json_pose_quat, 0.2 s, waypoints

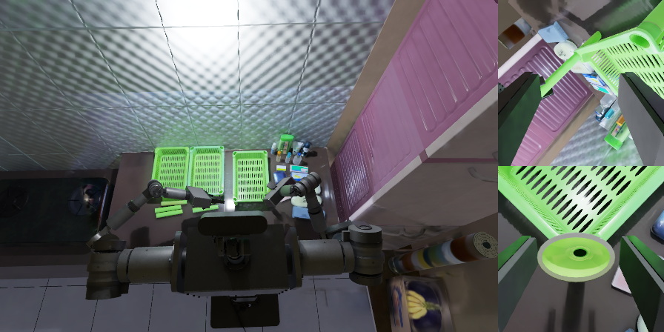R 369 -152 172, 34 30 -89, 69 -73 3, 42. L 338 89 176, 2 -86 -52, 65 40 -64, 39. Camera -132 -33 1419, 46 -2 -89, -4 -100 0
{"right": {"position": [0.369, -0.152, 0.172], "rotation": [0.075, -0.902, -0.363, -0.220], "gripper": 0.042}, "left": {"position": [0.338, 0.089, 0.176], "rotation": [0.181, 0.297, 0.818, -0.458], "gripper": 0.039}}

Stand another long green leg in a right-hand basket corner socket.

{"right": {"position": [0.369, -0.153, 0.180], "rotation": [0.074, -0.902, -0.364, -0.219]}, "left": {"gripper": 0.038}}
